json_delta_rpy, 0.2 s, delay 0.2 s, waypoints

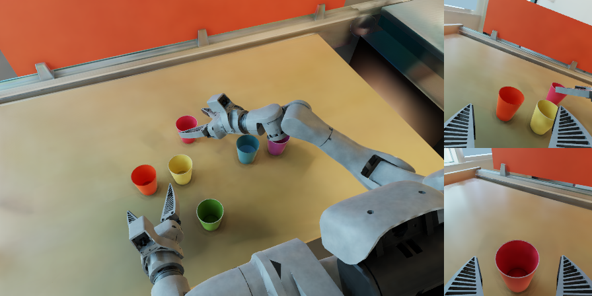R 640 69 106, 67 51 -53, 61 -79 1, 118. L 357 263 169, 93 1 -37, 13 -94 31, 119. Camera -57 209 903, 56 -20 -80, -34 -94 0

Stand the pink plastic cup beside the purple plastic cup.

{"right": {"position": {"x": 25.4, "y": 20.9, "z": -28.3}, "rotation": {"roll": 0.5, "pitch": -0.2, "yaw": 0.2}, "grip": 1.00}}
